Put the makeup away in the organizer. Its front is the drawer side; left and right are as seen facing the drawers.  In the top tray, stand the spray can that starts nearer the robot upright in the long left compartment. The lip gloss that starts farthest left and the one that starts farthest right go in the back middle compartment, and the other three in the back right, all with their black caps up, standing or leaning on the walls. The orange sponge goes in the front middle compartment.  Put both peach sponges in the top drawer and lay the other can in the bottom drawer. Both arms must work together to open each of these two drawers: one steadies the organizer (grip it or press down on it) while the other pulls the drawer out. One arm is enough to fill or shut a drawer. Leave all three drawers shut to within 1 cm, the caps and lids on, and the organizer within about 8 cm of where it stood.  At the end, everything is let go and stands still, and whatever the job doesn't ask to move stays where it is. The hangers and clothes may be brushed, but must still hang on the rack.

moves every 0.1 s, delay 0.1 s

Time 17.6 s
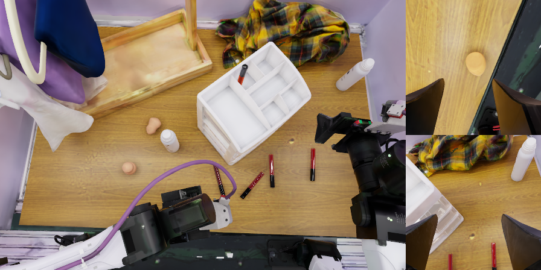C576 R578647298503531595599513492086 L483686240528595511521505402066

L492522495495500505500
L497513499498499503500
L498508501
L498507501
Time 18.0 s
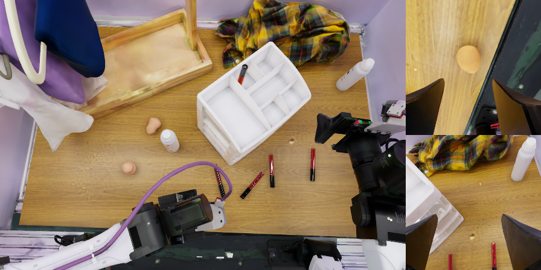C576 R578647298503531595599513492086 L482690239526596508521503402066

L497507501
L497507500499499503500
L497506500499499503500
L497504500
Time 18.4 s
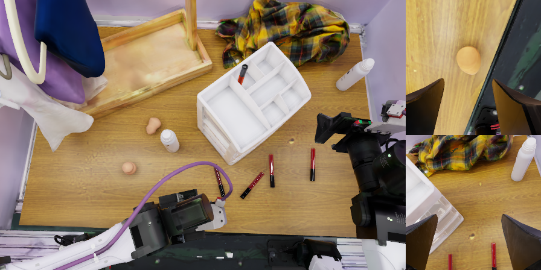C576 R578647298503531595599513492086 L482691239525597508521502402066

L498502501
L498500501
hold
hold
